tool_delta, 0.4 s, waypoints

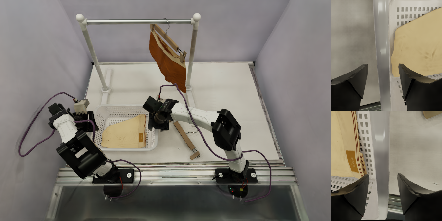R -54 883 394, -21 95 24, 98 22 0, 49. L -393 875 394, 19 85 48, 98 -21 -2, 50. Camera 971, -1 87 50, 100 1 0

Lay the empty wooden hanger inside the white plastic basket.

R498497475502496504502 L493512492491497498499
